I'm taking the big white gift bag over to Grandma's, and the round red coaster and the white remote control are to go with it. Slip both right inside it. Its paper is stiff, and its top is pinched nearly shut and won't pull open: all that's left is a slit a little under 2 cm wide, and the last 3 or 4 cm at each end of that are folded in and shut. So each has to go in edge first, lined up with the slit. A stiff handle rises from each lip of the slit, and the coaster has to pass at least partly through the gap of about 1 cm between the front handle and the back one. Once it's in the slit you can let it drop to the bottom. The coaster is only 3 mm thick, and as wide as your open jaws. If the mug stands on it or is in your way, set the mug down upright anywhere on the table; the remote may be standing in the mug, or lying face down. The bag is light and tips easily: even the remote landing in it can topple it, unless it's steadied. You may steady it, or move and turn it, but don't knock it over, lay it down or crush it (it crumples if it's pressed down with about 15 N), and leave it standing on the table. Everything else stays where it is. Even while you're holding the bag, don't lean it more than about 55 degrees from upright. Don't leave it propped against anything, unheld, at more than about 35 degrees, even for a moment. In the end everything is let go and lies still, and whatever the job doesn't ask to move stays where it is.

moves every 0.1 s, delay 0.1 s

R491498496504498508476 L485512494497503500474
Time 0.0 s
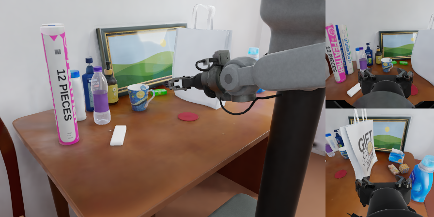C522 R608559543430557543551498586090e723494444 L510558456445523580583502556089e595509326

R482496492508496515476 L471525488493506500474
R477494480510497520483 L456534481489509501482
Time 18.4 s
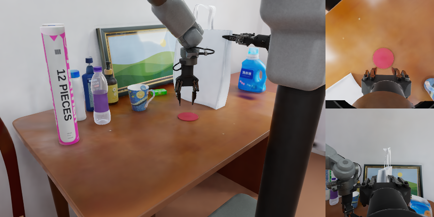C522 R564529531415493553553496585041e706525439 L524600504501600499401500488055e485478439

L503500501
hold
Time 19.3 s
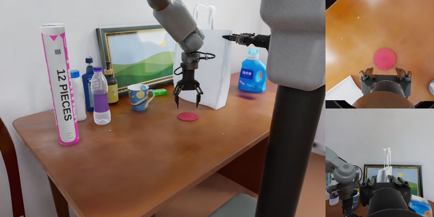C522 R564529531415493553553496585040e706525439 L525606504501600499401501490085e487481441

L500514493e504493509
L496508493
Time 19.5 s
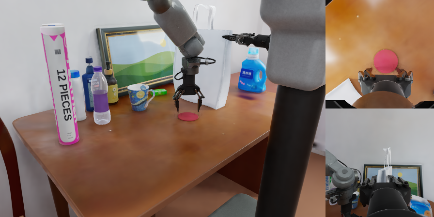C522 R564529531415493553553496585040e706525439 L526610502501600498401501489089e487481442

L497504496
L499502497
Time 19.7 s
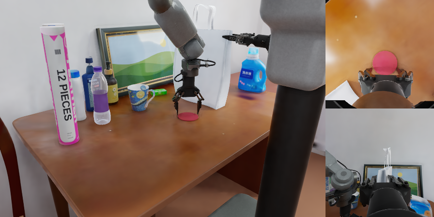C522 R564529531415493553553496585040e706525439 L525611502501600499401501489089e488481443

L499501498e501494503
L499501498e501494503
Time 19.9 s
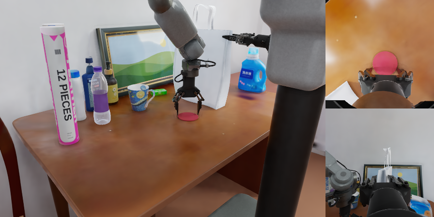C522 R564529531415493553553496585040e706525439 L525611501501600499401501489089e488480443

L498500499
hold
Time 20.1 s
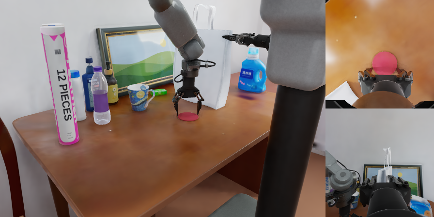C522 R564529531415493553553496585040e706525439 L525612501501600499401501489089e488480444

hold
L500500499500500500460
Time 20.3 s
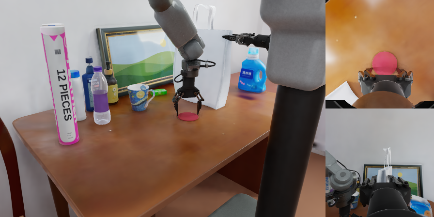C522 R564529531415493553553496585040e706525439 L525612501501600499401501489089e488480444

L500500499500500500460
L501500499500500500460
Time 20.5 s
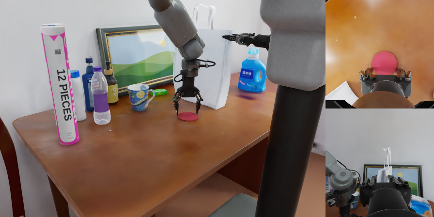C522 R564529531415493553553496585040e706525439 L525611501501600499401500489083e488479444

L499499500500500500460
L500500500500500500460
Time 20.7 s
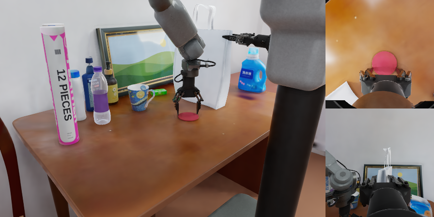C522 R564529531415493553553496585040e706525439 L525611501501600499401500489083e488479444

L500493500
L500485500
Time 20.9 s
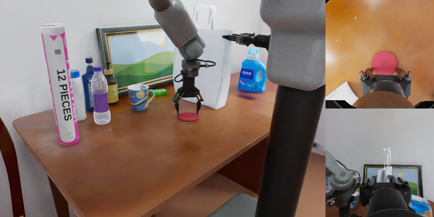C522 R564529531415493553553496585040e706525439 L525611501501600498401500489083e488479444

L497467505503499498490
L495453509505498497490
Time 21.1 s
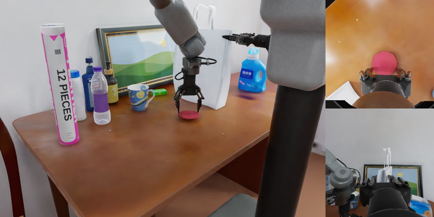C522 R564529531415493553553496585040e706525439 L526607501501600499401501490083e487476443

L489444523511497493490e486462472
L488443533516497489490e484466463
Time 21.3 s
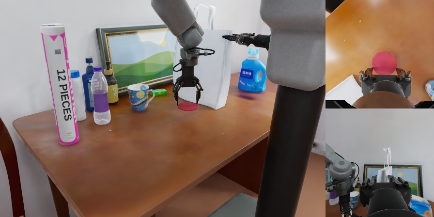C522 R564529531415493553553496585040e706525439 L525597504505600503401505488083e485470438

L479443537518496489490
L482444537518496488490
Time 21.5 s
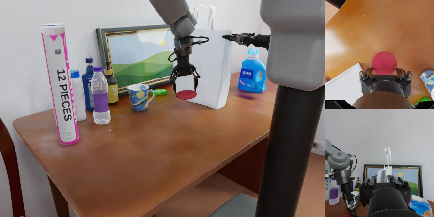C522 R564529531415493553553496585040e706525439 L522586511513598515402515488083e482464431

L482443538518496488490
L480443538518496488490e493488469
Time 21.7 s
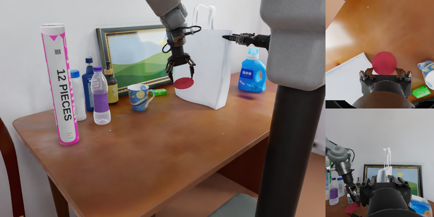C522 R564529531415493553553496585040e706525439 L520575518521594528404525488083e479461423

L478443539517497488490e495490475
L476443538517497489490
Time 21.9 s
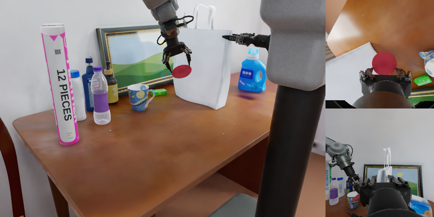C522 R564529531415493553553496585040e706525439 L517561528531585542408538492083e477460416

L477443538517498488490
L478443538517499488490
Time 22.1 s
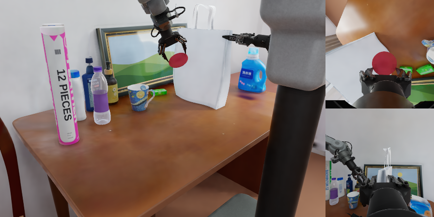C522 R564529531415493553553496585040e706525439 L514553534537579550411545495083e477459413

L478443539518499487490
L480444538518500486490
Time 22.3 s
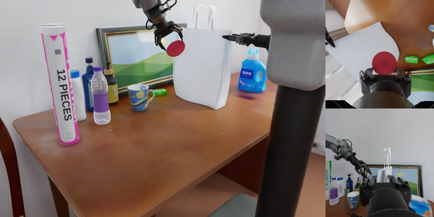C522 R564529531415493553553496585040e706525439 L512541542544568558415553502083e476460412

L483445539519501485490
L488445542520502485490
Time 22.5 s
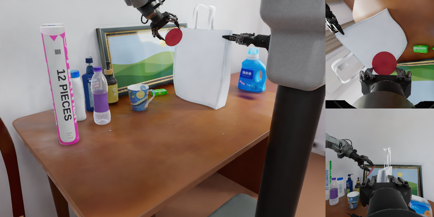C522 R564529531415493553553496585040e706525439 L508526551554550568424564513083e476463413

L504451544522505483490
L515455545524508482490
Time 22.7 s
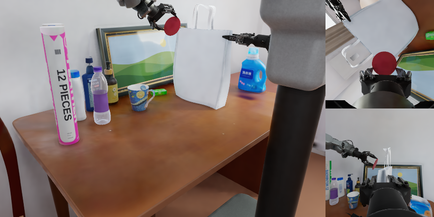C522 R564529531415493553553496585040e706525439 L509518558560536571431568523083e477466417

L525474537520508485490
L530486532517507487490
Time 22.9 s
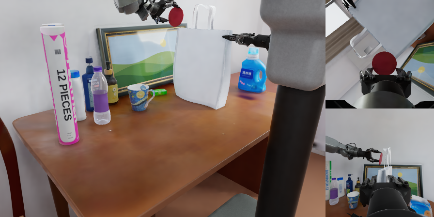C522 R564529531415493553553496585040e706525439 L516508568569512571444571543083e480474427

L526497525510504492490
L519506521503501497490
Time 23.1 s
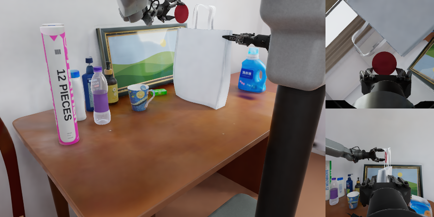C522 R564529531415493553553496585040e706525439 L522508573573503569450571550083e482478433

L506500511
L501498504
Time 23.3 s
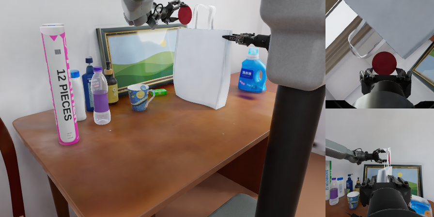C522 R564529531415493553553496585040e706525439 L525509576573501568451571551083e484481437

L497498501
L498498501
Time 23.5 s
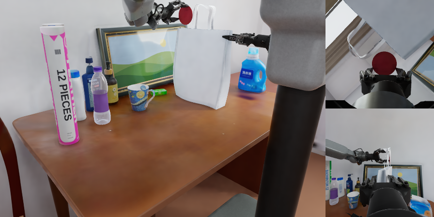C522 R564529531415493553553496585040e706525439 L525509576573501568451571551083e485481438

L498498501
L499498500
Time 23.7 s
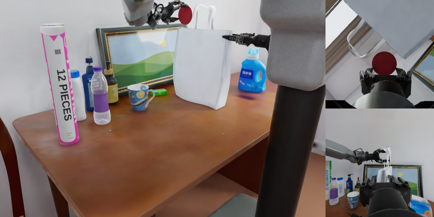C522 R564529531415493553553496585040e706525439 L525509577573501568451571551083e485481438

hold
hold
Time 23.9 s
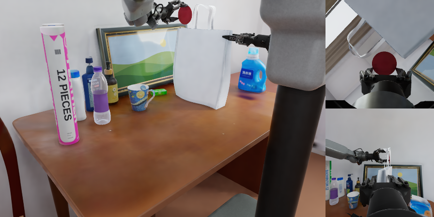C522 R564529531415493553553496585040e706525439 L525509577573501569451571551083e485481438

hold
L502502498
L503505495499500500490
L503509493498500499490
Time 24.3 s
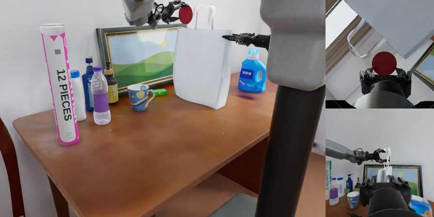C522 R564529531415493553553496585040e706525439 L526509576573501568451571551083e485481437

L502510492498500498490
L503512492
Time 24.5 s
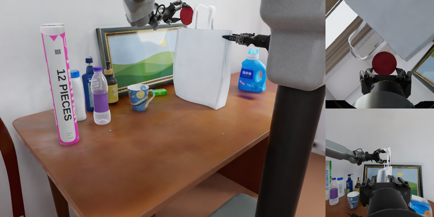C522 R564529531415493553553496585040e706525439 L527510575573501568452572551083e484482437

L504513491498499499490
L503512491
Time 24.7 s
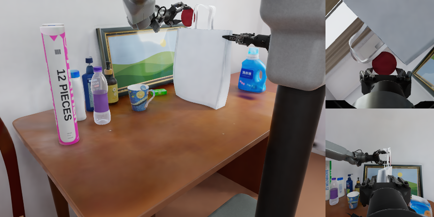C522 R564529531415493553553496585040e706525439 L528512574573500568453573550083e484482436

L504511491
L501507495
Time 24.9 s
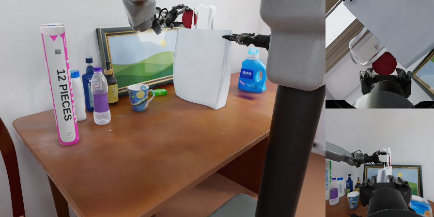C522 R564529531415493553553496585040e706525439 L530514572573501568453573549083e483483434

L498505497
L496503498
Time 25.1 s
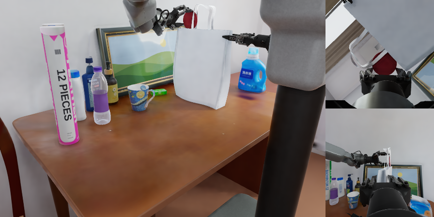C522 R564529531415493553553496585040e706525439 L530514572573500568453573549083e483483434

L496503498
L496503499
